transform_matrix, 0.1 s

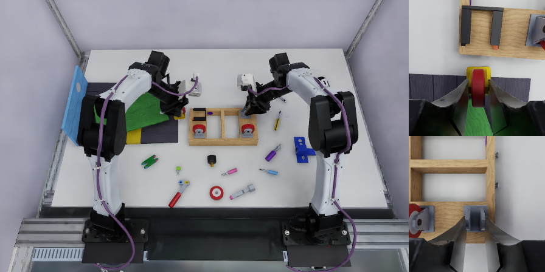R 415 -116 70, -1 76 -65, 100 1 0, 23. L 411 125 70, 6 -60 -80, -100 -8 -1, 26. Camera -181 12 955, 48 2 -88, 1 -100 -2
right matrix: -0.006 1.000 -0.006 0.415 0.650 0.009 0.760 -0.116 0.760 0.001 -0.650 0.070; gripper: 0.023
left matrix: 0.059 -0.996 0.061 0.411 -0.796 -0.083 -0.600 0.125 0.603 -0.013 -0.798 0.070; gripper: 0.026

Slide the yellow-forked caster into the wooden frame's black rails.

right gripper: 0.012
left matrix: 0.014 -1.000 0.007 0.411 -0.765 -0.016 -0.644 0.105 0.644 0.003 -0.765 0.074; gripper: 0.012
